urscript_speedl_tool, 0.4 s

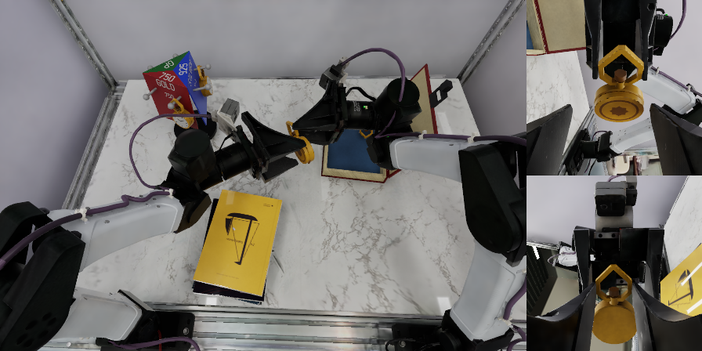R 43 460 359, -100 -9 2, -9 98 16, 36. L 37 475 315, 88 2 47, 10 -98 -16, 80. Camera 704, -4 87 48, 100 5 0

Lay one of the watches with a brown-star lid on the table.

speedl(in_tool([0.000, 0.000, 0.000, 0.00, 0.00, 0.00]), a=5) # right
rq_move(187) # right
speedl(in_tool([0.002, 0.000, -0.001, 0.00, -0.01, 0.00]), a=5) # left
rq_move(22) # left
